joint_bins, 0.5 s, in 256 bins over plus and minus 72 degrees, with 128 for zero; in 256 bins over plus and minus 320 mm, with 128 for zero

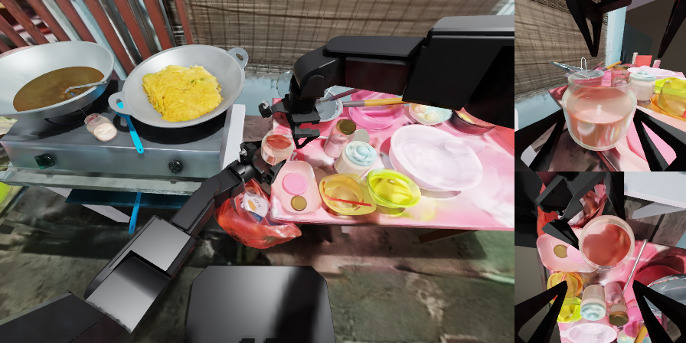R joints -77 21 99 -69 -68 46 67, 593 -86 76, -2 0 -100, 99 14 -2, 96. L joints 15 -8 -30 66 9 -24 15, 583 -26 -8, 66 -75 0, -75 -66 1, 97. Torso joints 80. Base. Camera 218 27 491, 51 -1 -86, 0 -100 1

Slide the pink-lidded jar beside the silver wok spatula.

128 118 128 154 135 139 118 247 142 138 126 106 126 129 132 192 128 128 128 128
